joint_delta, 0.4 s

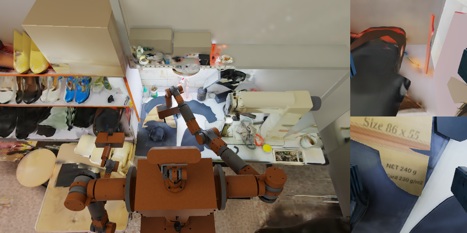R joints 159 -121 -85 -27 -16 99 8, 527 26 79, -1 -3 -100, 29 -96 2, 80. L joints -65 -88 103 -130 22 37 -17, 464 391 95, 94 -1 -35, -2 -100 -2, 88. Camera -167 -6 1323, 50 0 -87, -2 -100 -1

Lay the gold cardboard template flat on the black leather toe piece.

R492500500526497470513499 L501497501503503497501500
